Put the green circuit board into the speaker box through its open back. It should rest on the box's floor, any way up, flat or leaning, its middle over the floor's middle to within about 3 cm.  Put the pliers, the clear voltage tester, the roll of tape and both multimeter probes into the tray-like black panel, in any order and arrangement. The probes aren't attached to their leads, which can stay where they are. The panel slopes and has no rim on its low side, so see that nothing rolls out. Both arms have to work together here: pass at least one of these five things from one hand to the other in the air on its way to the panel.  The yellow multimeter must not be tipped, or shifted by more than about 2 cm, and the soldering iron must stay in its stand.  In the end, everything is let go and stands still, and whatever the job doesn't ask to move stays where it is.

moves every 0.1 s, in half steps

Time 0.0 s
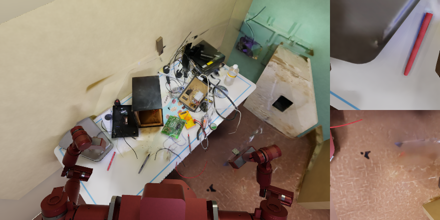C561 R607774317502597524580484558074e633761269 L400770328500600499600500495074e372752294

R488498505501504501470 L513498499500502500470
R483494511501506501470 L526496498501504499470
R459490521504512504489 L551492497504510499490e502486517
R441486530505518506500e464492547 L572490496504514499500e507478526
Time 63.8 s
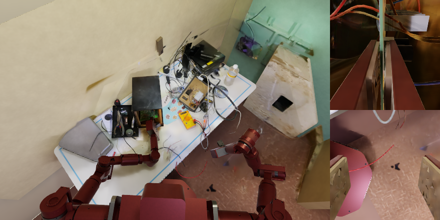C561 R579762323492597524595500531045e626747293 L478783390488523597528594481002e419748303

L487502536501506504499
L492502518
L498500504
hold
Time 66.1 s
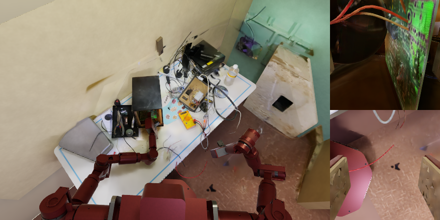C561 R579762323492597524595500531045e626747293 L477781390490521597525595482070e416747304

L506484435
L508466422
L506448418
L506442427
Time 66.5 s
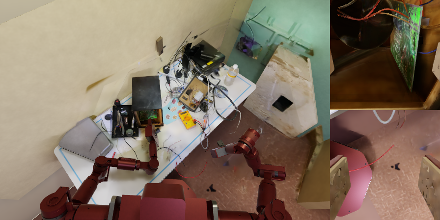C561 R579762323492597524595500531045e626747293 L479773374490521597525595482070e415749303

L504442439
L503456459
L503472473
L502486487
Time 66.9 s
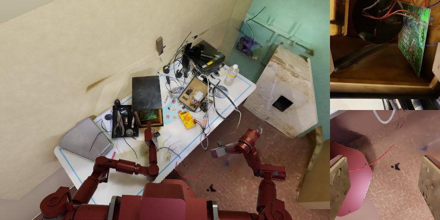C561 R579762323492597524595500531045e626747293 L479765366490521597525595482070e415749303

L502496496
hold
hold
hold
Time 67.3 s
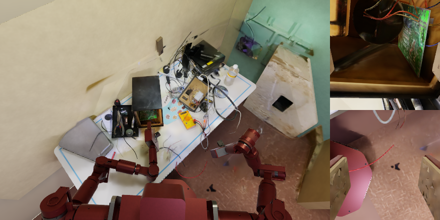C561 R579762323492597524595500531045e626747293 L479765365490521597525595482070e415749303

hold
hold
hold
hold
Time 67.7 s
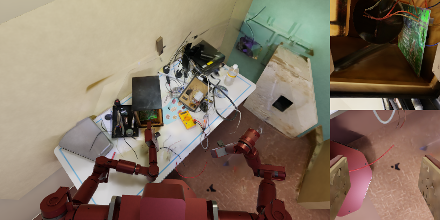C561 R579762323492597524595500531045e626747293 L479765365490521597525595482070e415749303

hold
hold
hold
hold
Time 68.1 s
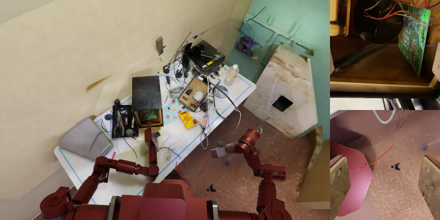C561 R579762323492597524595500531045e626747293 L479765365490521597525595482070e415749303

done
